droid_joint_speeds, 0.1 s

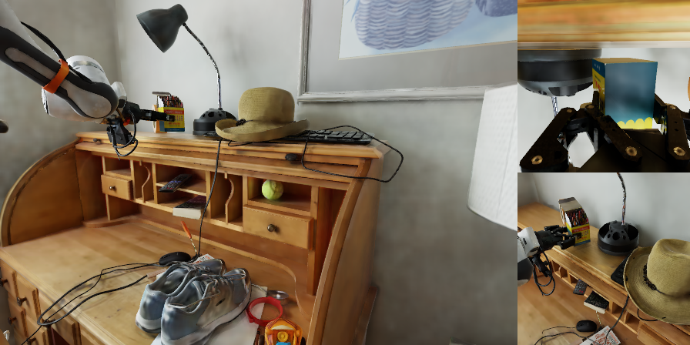R joints 14 12 1 -103 -136 154 142, 776 177 483, 99 -5 -12, 5 100 3, 62. Camera 233 -665 473, 77 61 -19, 62 -78 1

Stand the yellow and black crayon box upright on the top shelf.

[0.00, 0.03, 0.02, -0.04, -0.08, -0.08, 0.10, 0.76]
